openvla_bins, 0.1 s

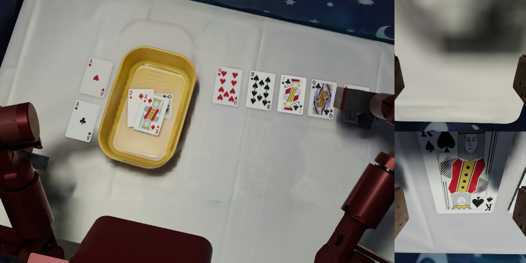R 355 -67 1218, 5 -11 99, -99 -17 3, 69. L -329 66 1107, 1 23 97, -19 96 -22, 71. Camera 1208, 0 -23 -97

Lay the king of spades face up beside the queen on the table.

128 139 114 129 129 127 243 128 128 128 128 128 128 244
